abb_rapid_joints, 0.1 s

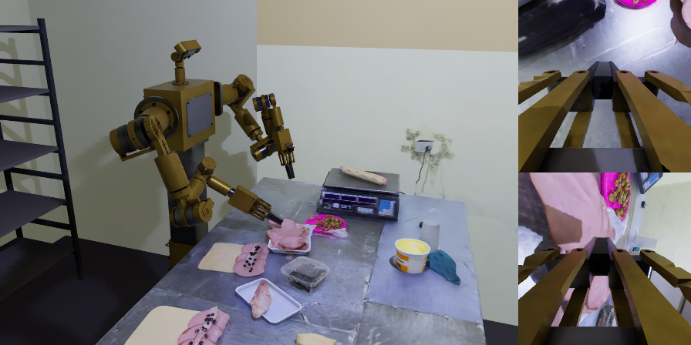R joints -70 84 21 -111 -34 91 -25, 425 -86 69, 84 21 -50, 49 12 86, 0. L joints 43 93 -53 -122 -27 143 -49, 378 253 144, 30 -13 -94, -40 -92 0, 0. Camera 932 -1743 914, -32 88 -34, 94 34 0
T_ROB_R: MoveAbsJ [-69.5,83.6,20.8,-110.9,-34.4,90.6,-25.0], vmax, fine, tool0;
T_ROB_R: g_MoveTo 0.0;
T_ROB_L: MoveAbsJ [43.0,92.7,-53.2,-122.2,-27.0,142.9,-49.0], vmax, fine, tool0;
T_ROB_L: g_MoveTo 0.0;

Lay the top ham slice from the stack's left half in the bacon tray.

T_ROB_R: MoveAbsJ [-64.2,76.7,22.0,-113.1,-25.0,88.4,-24.9], vmax, fine, tool0;
